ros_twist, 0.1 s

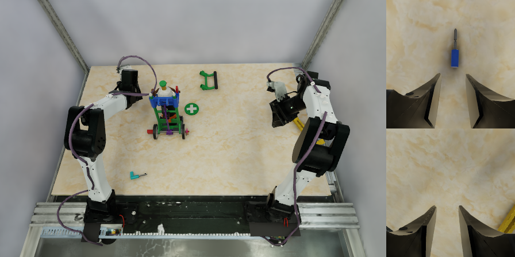R 341 -351 110, 23 42 -88, 63 -75 -19, 31. L 523 280 69, 73 28 -62, 33 -94 -3, 36. Camera -158 -46 946, 49 4 -87, 1 -100 -4

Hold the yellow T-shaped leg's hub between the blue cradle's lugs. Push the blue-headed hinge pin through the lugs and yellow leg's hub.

right_twist: {linear: {x: -0.009, y: -0.127, z: -0.010}, angular: {x: -0.31, y: 0.21, z: -0.23}}
right_gripper: {position: 0.031}
left_twist: {linear: {x: -0.003, y: 0.003, z: 0.007}, angular: {x: 0.00, y: 0.00, z: 0.00}}
left_gripper: {position: 0.036}
